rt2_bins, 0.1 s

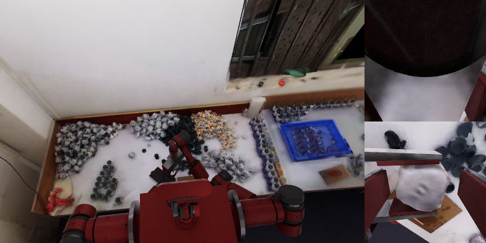R 346 25 135, 0 0 -100, 70 -71 0, 60. L 343 25 121, 70 -70 -10, -71 -71 -1, 39. Camera -105 7 1372, 52 -4 -85, -10 -99 -2

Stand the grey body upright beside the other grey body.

0 129 125 138 128 128 128 93 128 129 124 128 127 128 255
